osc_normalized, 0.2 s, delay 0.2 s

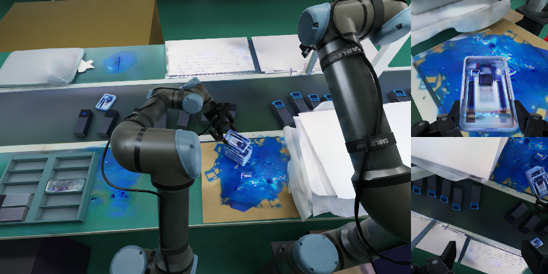R 559 -348 552, 32 -2 -95, -35 93 -14, 88. L 527 -92 117, -45 -55 -71, -78 63 1, 74. Camera -102 40 1047, 57 -1 -82, -5 -100 -2

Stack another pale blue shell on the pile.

[0.000, 0.000, 0.000, 0.000, 0.000, 0.000, -0.99, 0.004, -0.002, -0.004, 0.000, 0.000, 0.000, 0.22]
